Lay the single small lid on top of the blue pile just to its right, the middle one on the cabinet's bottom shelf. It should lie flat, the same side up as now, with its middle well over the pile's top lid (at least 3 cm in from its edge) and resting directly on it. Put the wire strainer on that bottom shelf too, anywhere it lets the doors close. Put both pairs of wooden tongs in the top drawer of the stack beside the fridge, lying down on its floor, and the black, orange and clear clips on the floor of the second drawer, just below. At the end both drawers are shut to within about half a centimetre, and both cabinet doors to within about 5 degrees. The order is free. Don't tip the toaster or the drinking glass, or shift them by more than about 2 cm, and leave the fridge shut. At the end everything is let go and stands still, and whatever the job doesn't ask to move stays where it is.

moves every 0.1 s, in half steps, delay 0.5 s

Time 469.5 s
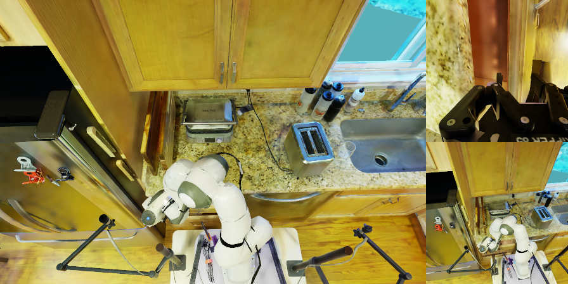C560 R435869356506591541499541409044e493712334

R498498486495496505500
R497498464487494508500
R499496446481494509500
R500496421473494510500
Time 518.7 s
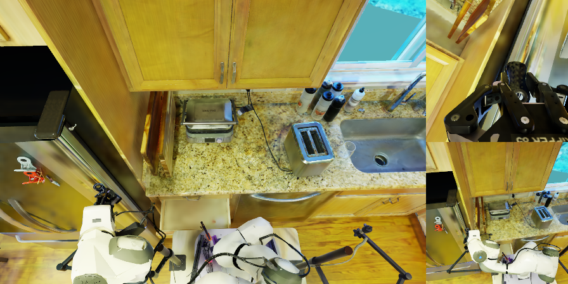C560 R411706320472557578424536447029e541706244

hold
R513522520497500494490
R523546537492500489490
R542588571483498480490
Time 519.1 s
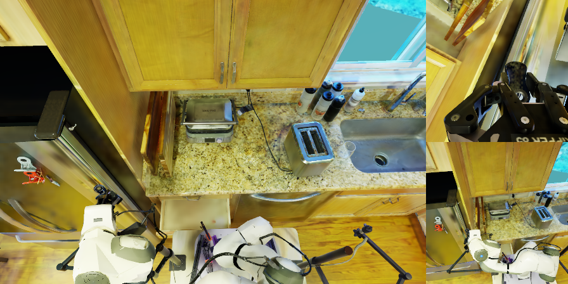C560 R412706319471559576425535444029e542705244

R555620594476494473490
R561642611471492467490
R560652615469490468490
R554654616469488468490
R550654614470488470490
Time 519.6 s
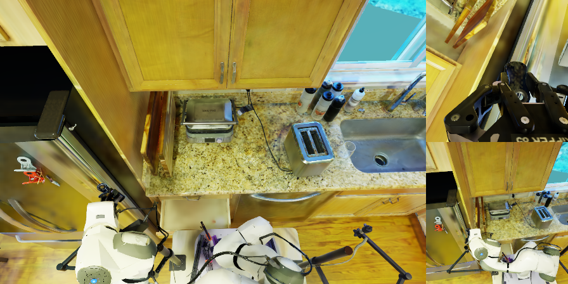C560 R415712323475563574426537443029e543705246

R547652613470488470490
R545650613470488470490
R543650613470488470490
R544648619472490469490
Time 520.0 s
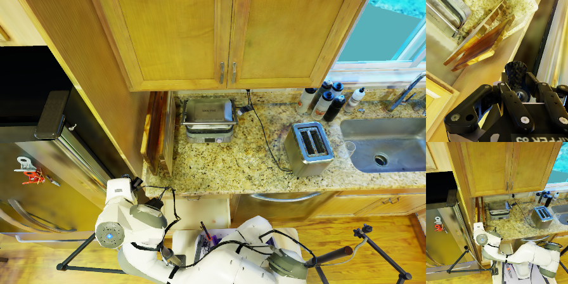C560 R426730339486575564433541437029e544702250

R538652602476488473490
R529658585478488475490
R512670541483484480490
R497678506486482484490
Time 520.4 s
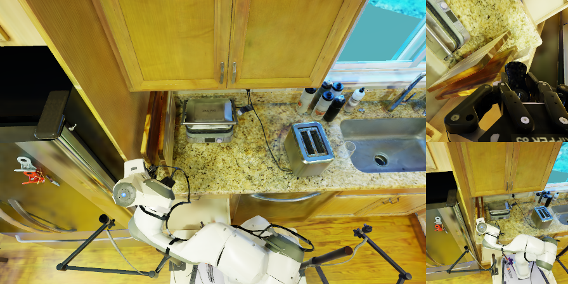C560 R437753355498587549444540428029e540696260

R487684480487482490490
R483688462489480491490
R482690454489482493490
R481694450489482493490
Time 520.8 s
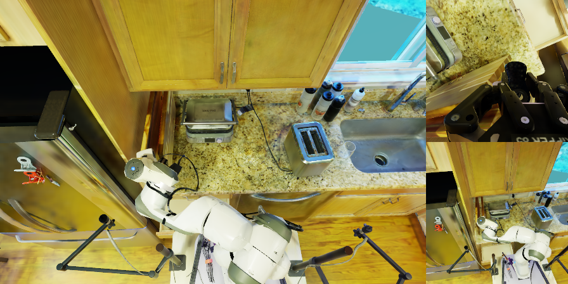C560 R445777367510594534453535419029e532692274

R479696448487484496490
R477698449485486496490
R473700449485486496490
R471700449483484496490
